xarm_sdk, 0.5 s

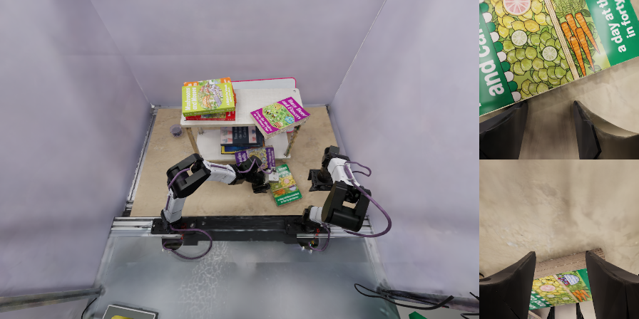R 186 -350 54, -1 -11 -99, -100 6 0, 53. L 192 -132 19, -5 -79 -62, -100 6 0, 50. Camera -176 -3 952, 49 1 -87, 0 -100 -1
right.set_servo_cartesian([185.8, -350.4, 53.5, -180.0, -6.5, -93.6])
right.set_gripper_position(509)
left.set_servo_cartesian([192.5, -132.2, 18.8, 179.8, -51.9, -93.2])
left.set_gripper_position(483)

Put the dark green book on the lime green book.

right.set_gripper_position(514)
left.set_servo_cartesian([192.0, -158.9, 24.8, 179.8, -51.8, -93.1])
left.set_gripper_position(493)
